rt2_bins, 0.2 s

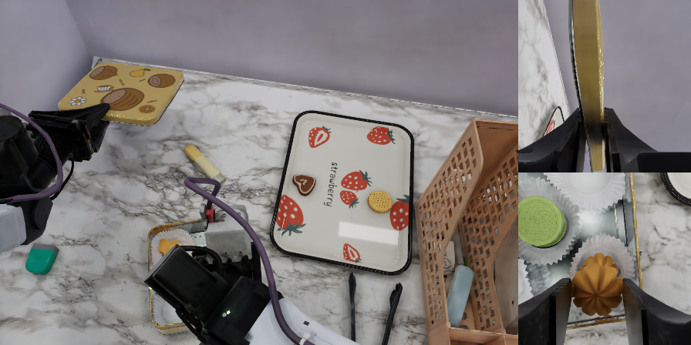R 249 74 86, 66 12 -75, 25 -97 6, 43. L 471 358 190, 98 1 -20, 20 1 98, 12. Camera 49 -7 752, 53 10 -84, 19 -98 0

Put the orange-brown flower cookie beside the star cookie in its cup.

0 128 127 114 120 131 128 164 128 128 128 128 128 128 255
